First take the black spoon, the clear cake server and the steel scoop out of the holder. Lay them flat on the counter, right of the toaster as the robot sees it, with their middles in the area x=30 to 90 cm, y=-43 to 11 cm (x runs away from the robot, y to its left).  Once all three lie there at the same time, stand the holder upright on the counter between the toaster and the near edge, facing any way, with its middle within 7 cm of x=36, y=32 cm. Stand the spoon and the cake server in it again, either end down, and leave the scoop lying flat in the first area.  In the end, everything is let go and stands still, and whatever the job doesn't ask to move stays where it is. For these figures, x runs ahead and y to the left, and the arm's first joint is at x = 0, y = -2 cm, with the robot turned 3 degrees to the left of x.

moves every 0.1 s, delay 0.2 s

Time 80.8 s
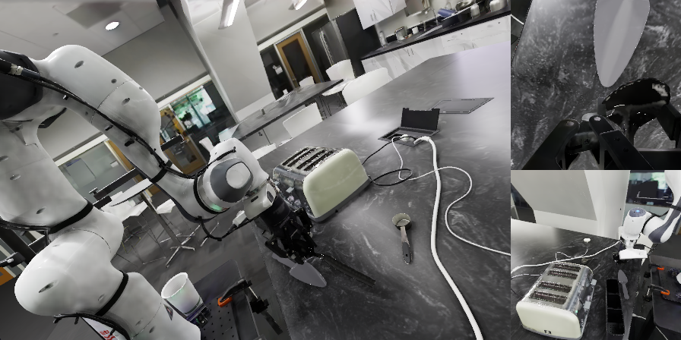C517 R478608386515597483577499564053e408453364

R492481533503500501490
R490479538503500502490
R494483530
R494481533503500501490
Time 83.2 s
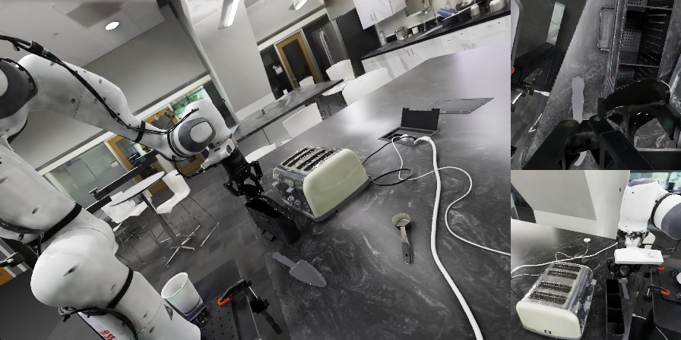C517 R455580443502600499581499558053e388449369

R499489534503504502490
R500491532503503503490
R500493530503503503490
R502494528502503502490
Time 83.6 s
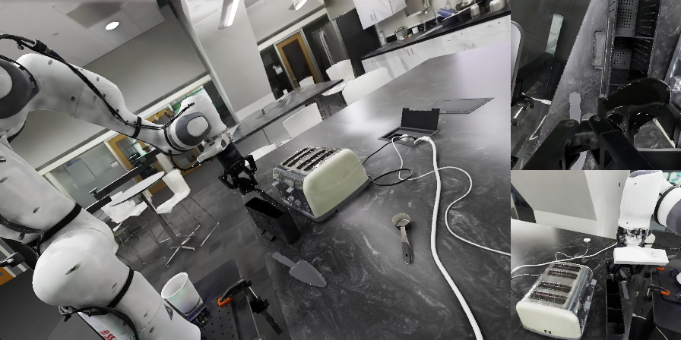C517 R452576451501600502582498557053e388449370

R503495525502503502490
R503496524502503502490
R503496522502503502490
R503496522502503502490
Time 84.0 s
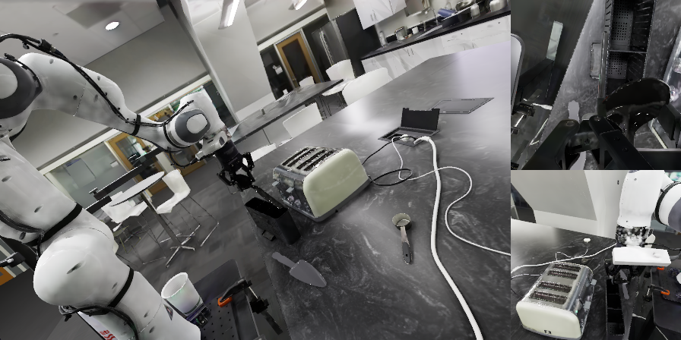C517 R450574456500600503583498556053e388450371

R503496522502503502490
R504497520501503502490
R505498517501502501490
R506499515
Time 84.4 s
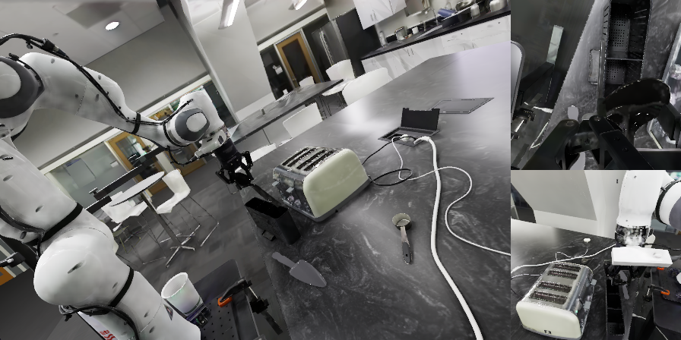C517 R450573458499600504583498556053e389450371

R506499513
R507499513
R507499513
R506500511
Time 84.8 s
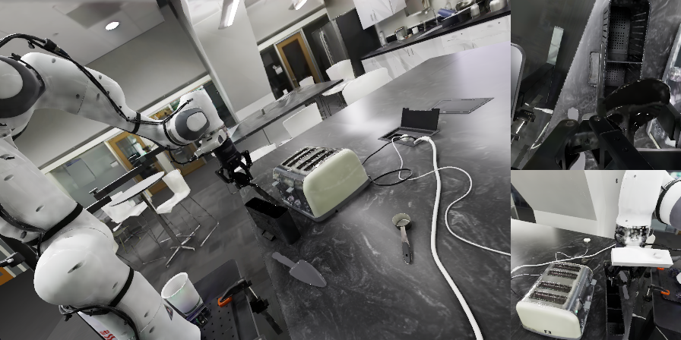C517 R449573459499600504583499556053e389450372

R505501507
R504501503
R503500500
R502499498
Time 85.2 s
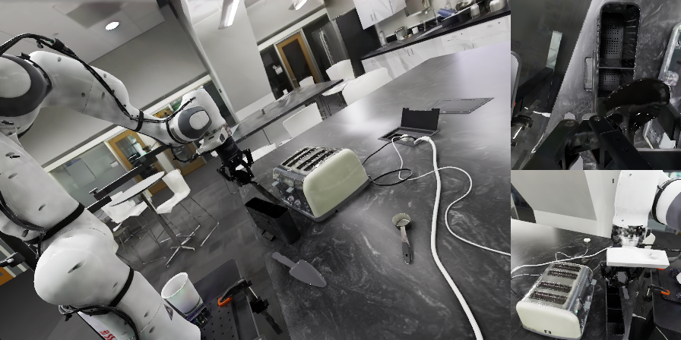C517 R450573462498600505584499554053e391450373

R501499497
R500499498
R499499498
R499499498
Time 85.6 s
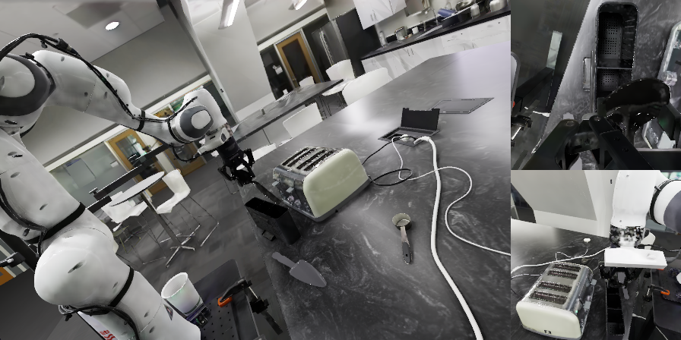C517 R451573463498600505584499554053e392451373

R499499498
R500499498
R500499498
R500499498
R499499498
R499499498
R499499498
R499500498
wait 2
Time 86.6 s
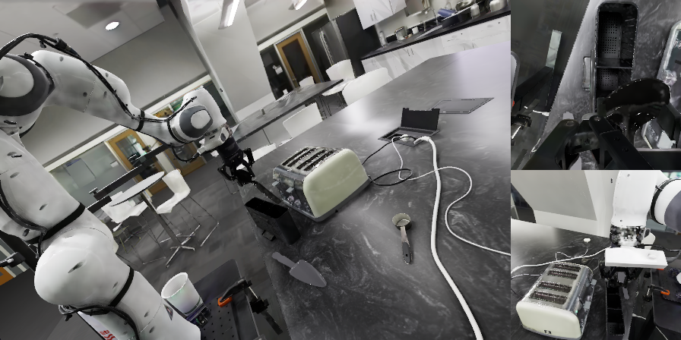C517 R451573463498600505584499554053e392450373

hold
hold
hold
hold
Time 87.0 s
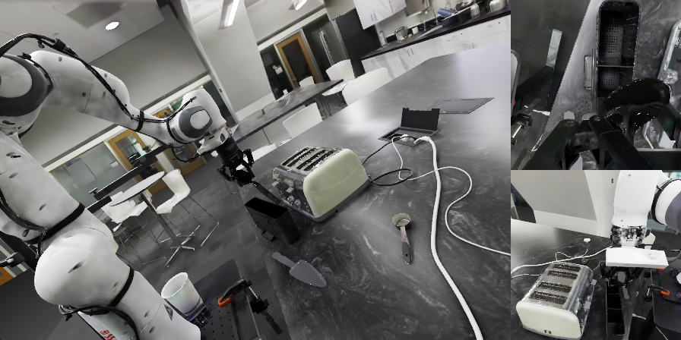C517 R451573462499600505584499554053e391450373

R492495513504501502490
R484491526507501505490
R479487535510501506490
R477484542512500507490
R477483545513499507490
R479484544513498506490
R479485545513498506490
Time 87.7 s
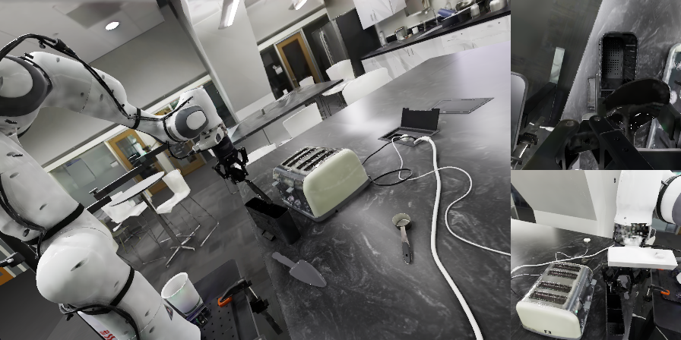C517 R444569470493599512585499552053e390450373

R478485546514499507490
R479486545513499507490
R479490547514499507490
R479494550514499508490
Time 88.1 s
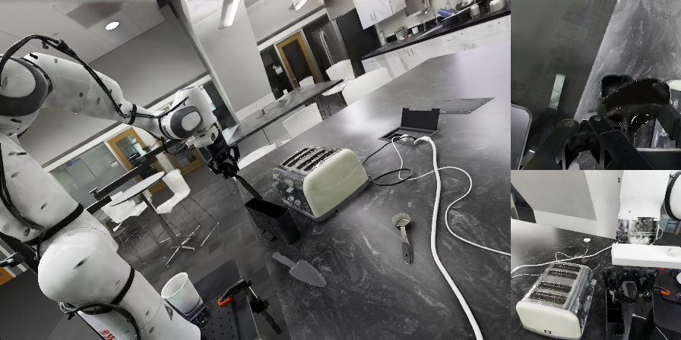C517 R437564481488597523585499552053e389450374

R481498548513499507490
R489517536510499506490
R497533524508499504490
R503543516506499503490
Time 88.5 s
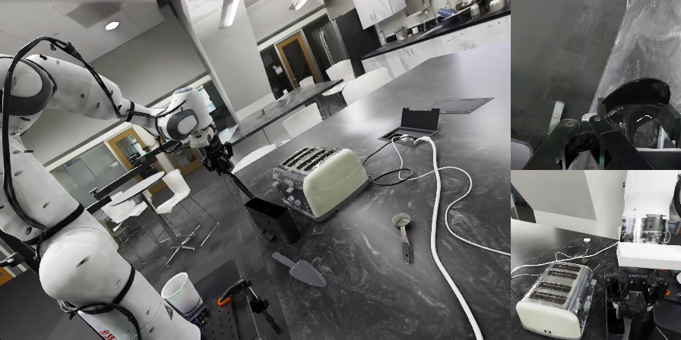C517 R429561491482592533585498552053e390451375

R506550509504499502490
R507551505503500502490
R506548504503500501490
R505536505503500501490
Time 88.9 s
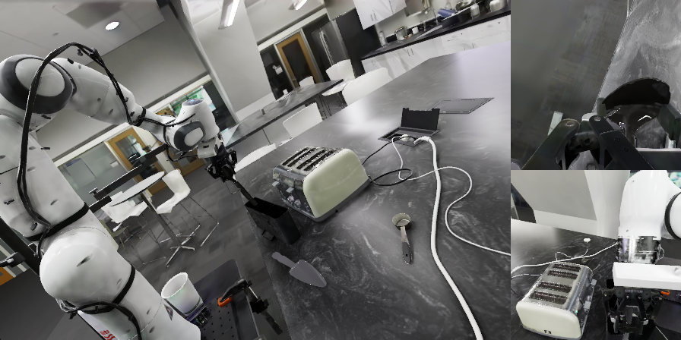C517 R429572494479591537585498553053e396453380

R504530505
R504525505
R504523505
R504522504
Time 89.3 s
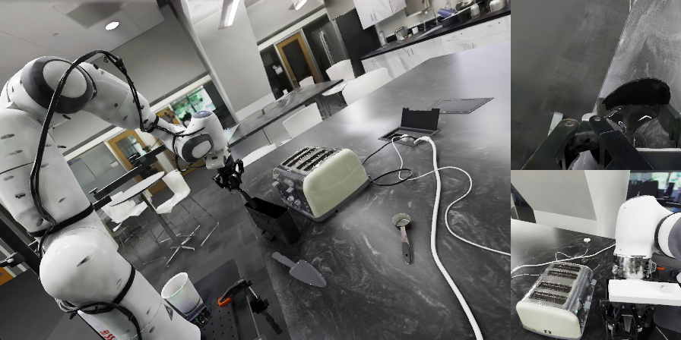C517 R430582493479590537585499553053e401455385

R504520504
R503517504
R503515505
R503514504
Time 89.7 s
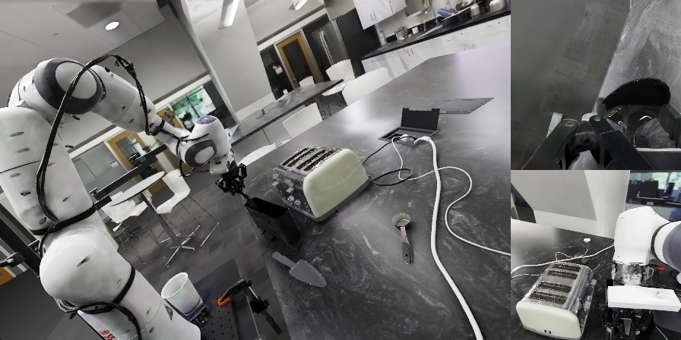C517 R430588492478590537585499553053e404457387

R504514504
R504514504
R504511504
R503508505
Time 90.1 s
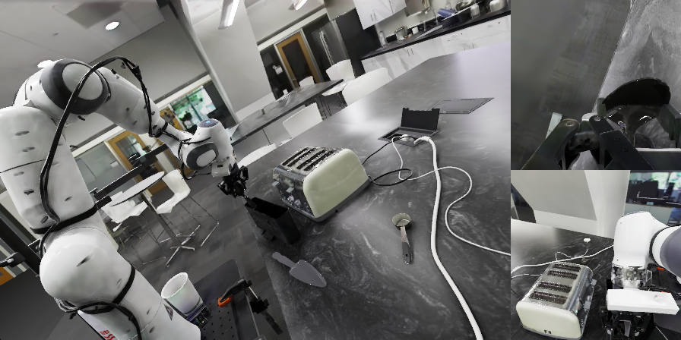C517 R430590492478590537585499553053e405458388

R503506505
R503505505
R503504505
R503504505
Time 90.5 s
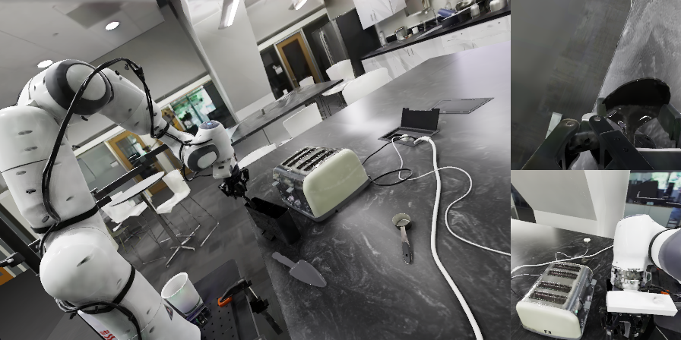C517 R430592492478590537585499553053e406459389

R503504504
R503504503
R503502503
R502500503
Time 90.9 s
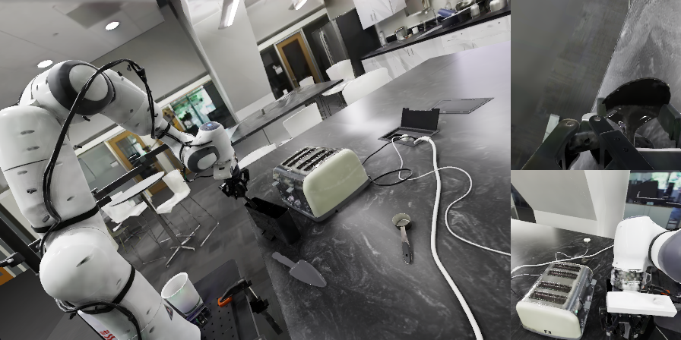C517 R431593493479590538585498553053e407459389

R501499503
R500498502
hold
hold
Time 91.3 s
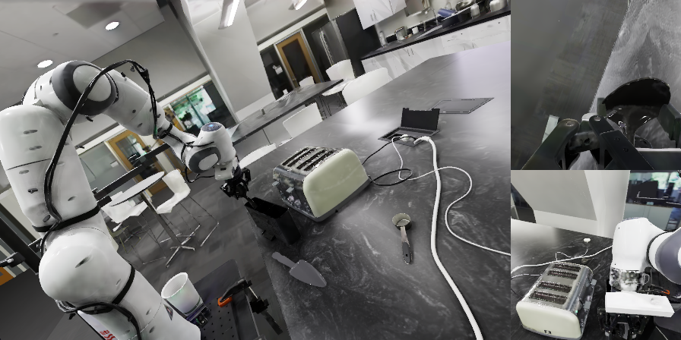C517 R431593493479590539585497552053e408460390

hold
hold
R500499498500500500527
R500497497500500500527
R506481487500500500527
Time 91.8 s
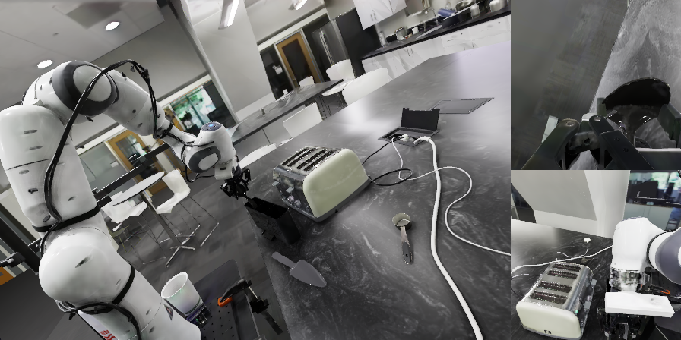C517 R431593494479589539585497552053e408460389

R511464476500500500520
R515461463500499500511
R515464452
R513473446
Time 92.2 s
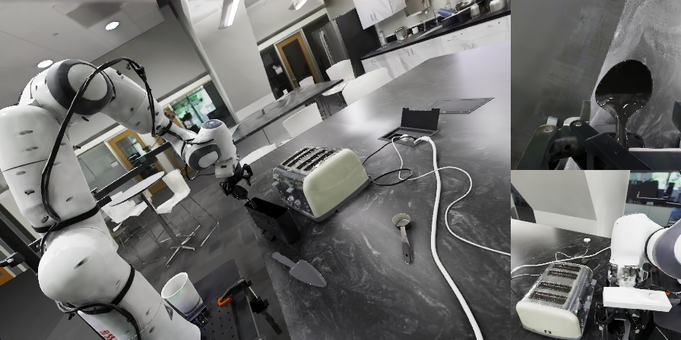C517 R434589492478589540585497552080e407458387

R511486442
R510496442
R510502442498499501500
R511504443
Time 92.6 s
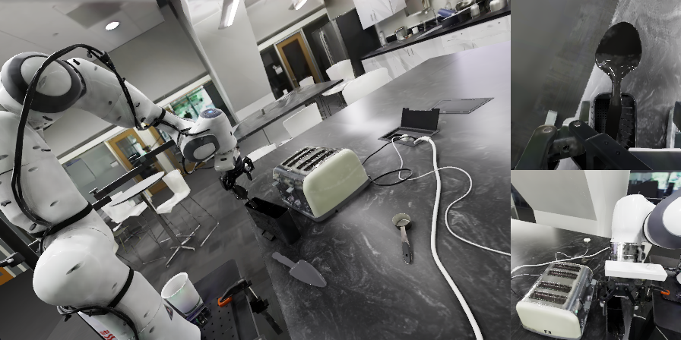C517 R440582480479589541585496552080e400453379

R512504444
R512503445
R511504446500499501500
R510504446
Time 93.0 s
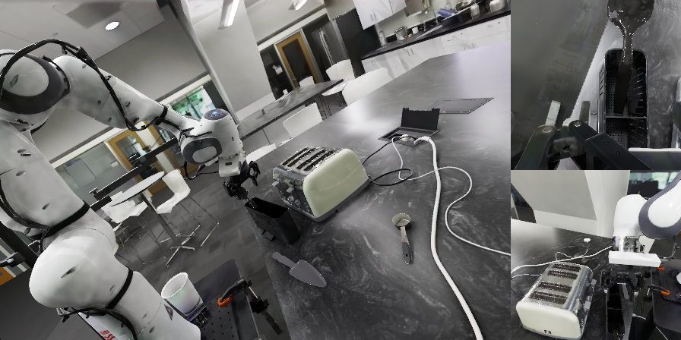C517 R445585466478589540585497553080e397452375

R510505447
R510506448500499502500
R509507449
R509508450
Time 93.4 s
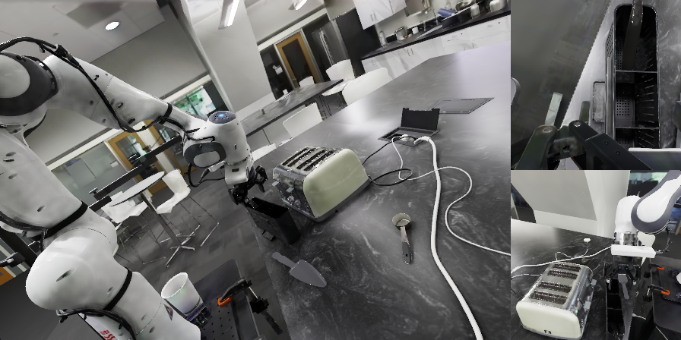C517 R450588452478589540585497553080e396451372

R509509450
R509510451500498502500
R509511451
R510513451
